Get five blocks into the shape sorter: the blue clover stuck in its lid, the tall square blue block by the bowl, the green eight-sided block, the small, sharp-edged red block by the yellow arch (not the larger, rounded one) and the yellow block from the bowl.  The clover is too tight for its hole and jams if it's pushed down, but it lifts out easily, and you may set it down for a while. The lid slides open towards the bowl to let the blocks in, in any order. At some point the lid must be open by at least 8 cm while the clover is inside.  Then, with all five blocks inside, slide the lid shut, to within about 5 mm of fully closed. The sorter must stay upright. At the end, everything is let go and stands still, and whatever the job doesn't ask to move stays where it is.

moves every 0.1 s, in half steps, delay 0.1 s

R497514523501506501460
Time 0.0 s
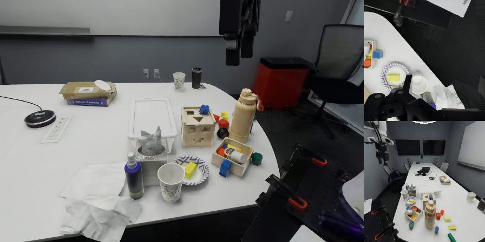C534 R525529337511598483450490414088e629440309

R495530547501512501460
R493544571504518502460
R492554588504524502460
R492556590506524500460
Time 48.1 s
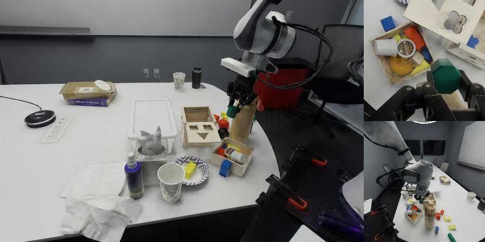C534 R553600422477596487449500586038e599451360

R430508551493478507490
R427510554493478507490
R425512555491476508490
R418510559491474508490e459558553
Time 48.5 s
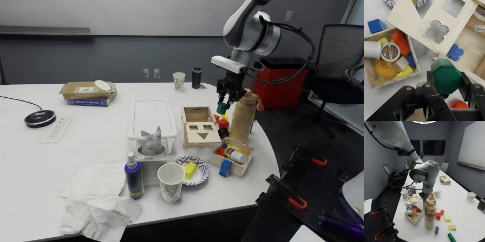C534 R544601429476595482441500581038e596456366

R430510551493478507490e464552546
R437512547494480506490
R444512540493480504490
R451510536494482503490
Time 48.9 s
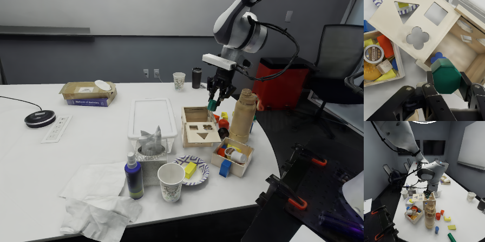C534 R535602436474594478434499575038e593462371

R455508534494484503490
R461506529496486501490
R467506523496486501490
R468504519496488501490
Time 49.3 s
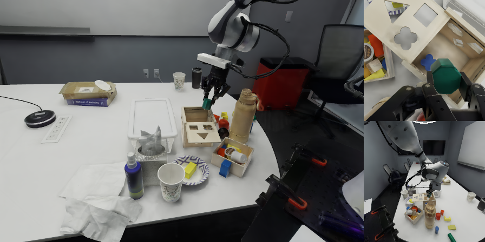C534 R531602440474593476430499572038e592466375

R471504516496488501490
R470502515496488501490
R471502514494488500490
R474502511496490498490
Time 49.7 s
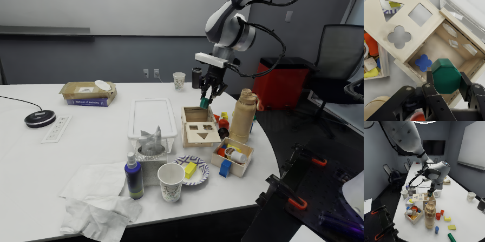C534 R528603443474593474428499569038e591469377

R479502507497492500490
R483504502497494500490
R486502500497494500490
R487502498497494500490
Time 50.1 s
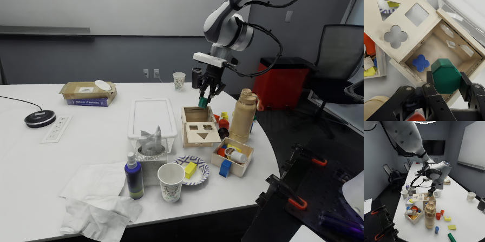C534 R527603444474593473427499568038e590470378

R487500498497494500490
R489500500
R493502501
hold
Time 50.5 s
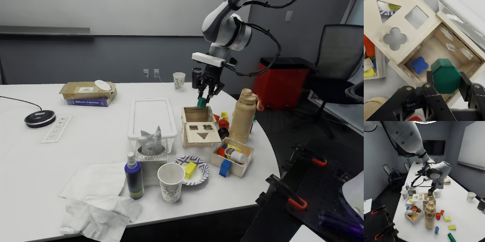C534 R525603443474592472426500567038e589471378

hold
hold
hold
hold
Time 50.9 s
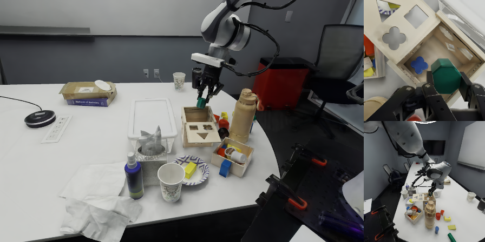C534 R525603444475593472425500566038e588472379

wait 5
R496516493
R490534487
R482560478
R475584474
R472584477
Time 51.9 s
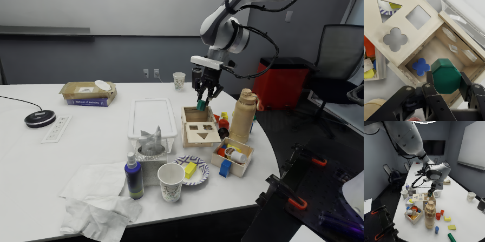C534 R524607442476592470425501566038e587473379

R467588474
R462584472
R465566478
R468562484
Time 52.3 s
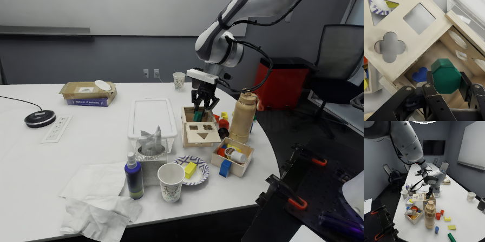C534 R521619437477593470424502565038e584479381

R472556488
R475552494
R479544498
R480538502
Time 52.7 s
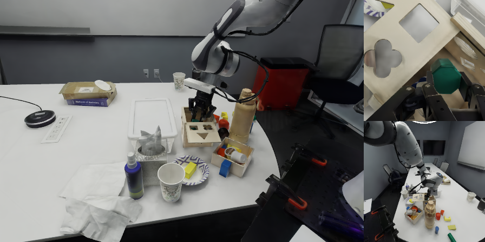C534 R519627433477593470424502565038e581484383

R483534505
R483530505
R484528507
R484526504
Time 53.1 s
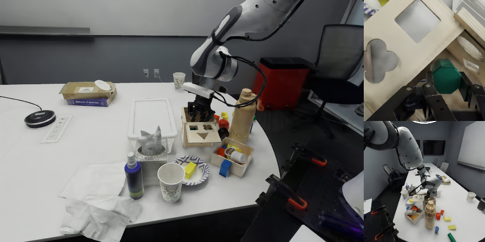C534 R518631433477593470424502565038e580487384

R484526504
R484526504
R486520505
R486516505
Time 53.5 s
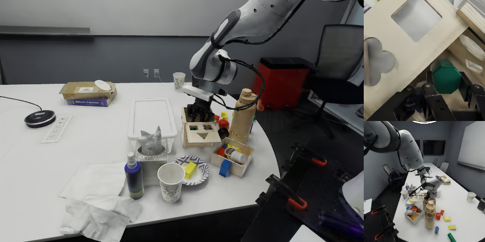C534 R518634433477593470424502565038e580488385

R486510505
R486506505
R486506505
R487506504
